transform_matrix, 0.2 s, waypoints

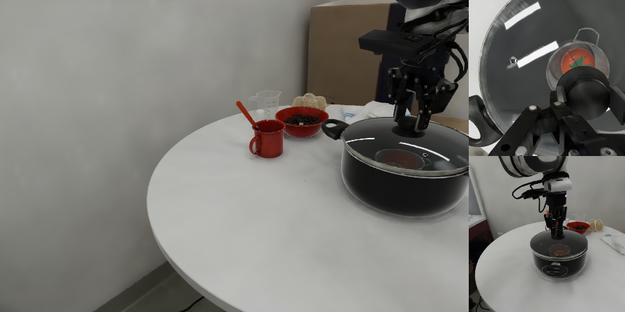R 527 -141 161, 1 0 -100, 100 -10 1, 46. Camera 141 382 418, 82 -31 -49, -39 -92 -7
matrix: 0.097 0.995 0.008 0.527 0.995 -0.097 0.004 -0.141 0.005 0.008 -1.000 0.161; gripper: 0.046

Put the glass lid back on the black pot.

matrix: 0.095 0.995 0.005 0.528 0.995 -0.095 0.003 -0.143 0.004 0.005 -1.000 0.154; gripper: 0.005
